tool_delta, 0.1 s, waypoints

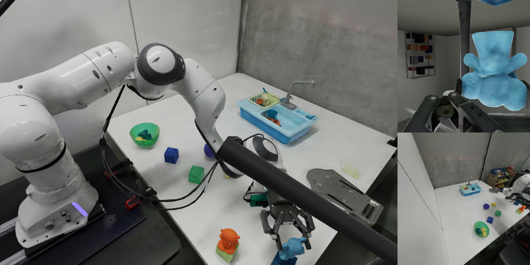R 256 592 241, 3 22 -97, 100 -3 2, 73. Camera 752, 0 63 78, 100 0 0

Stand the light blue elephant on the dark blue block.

R518509497499497503460
